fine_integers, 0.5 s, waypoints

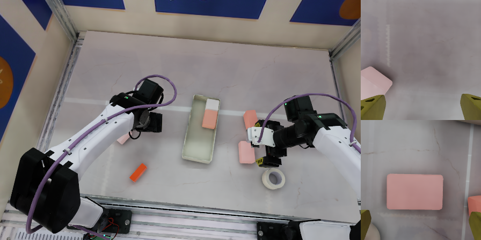R 268 -194 82, 1 41 -91, 100 5 4, 92. L 314 198 79, 24 7 -97, 7 -100 -5, 73. Camera 40 59 802, 38 2 -92, 8 -100 1
26769,-19352,8220,-19397,-20583,-4523,9156,31427,19772,7864,-30594,-910,-3710,7260

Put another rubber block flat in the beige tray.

26306,-18586,6420,-19399,-20231,-4079,9153,29734,25856,7464,-29254,-7792,-3657,7364
